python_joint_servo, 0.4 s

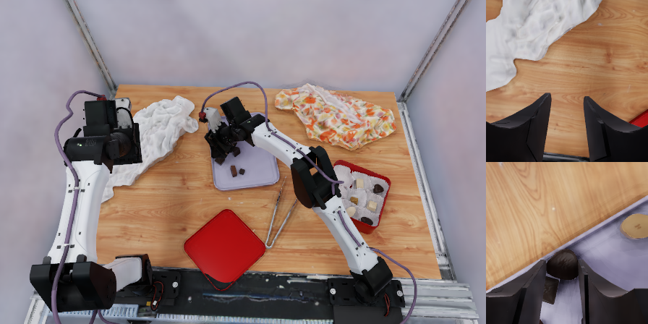R joints 39 152 133 -31 -27 -17, 441 141 32, 15 71 -69, 93 -35 -15, 33. L joints 5 68 71 -54 -1 -1, 288 335 239, 63 7 -77, 12 -99 0, 32. Camera -168 14 976, 51 3 -86, 4 -100 -1
right.servo_j([0.678, 2.646, 2.315, -0.548, -0.467, -0.298])
right.gripper.move(0.033)
left.servo_j([0.091, 1.184, 1.243, -0.938, -0.014, -0.012])
left.gripper.move(0.032)

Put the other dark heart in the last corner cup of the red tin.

right.servo_j([0.677, 2.602, 2.316, -0.555, -0.471, -0.297])
right.gripper.move(0.023)
left.gripper.move(0.031)
